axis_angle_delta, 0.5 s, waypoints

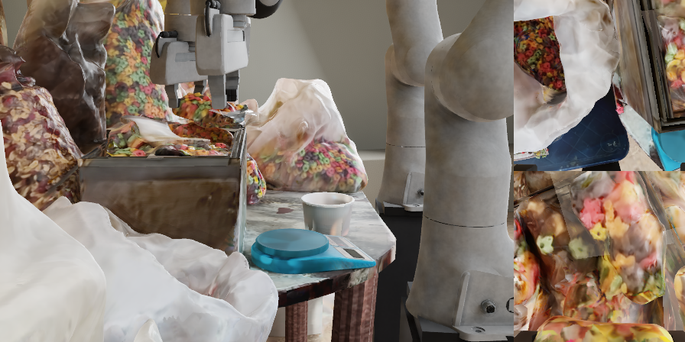R 460 13 279, 6 -3 -100, -30 -96 1, 68. L 332 310 312, -2 -1 -100, -1 -100 1, 78. Camera 184 1150 386, 12 -97 -21, -99 -12 0

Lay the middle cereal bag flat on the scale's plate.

right position: -15.4 4.9 -2.6; rotation: 0.07 0.12 0.99 12.4; gripper: 6.6
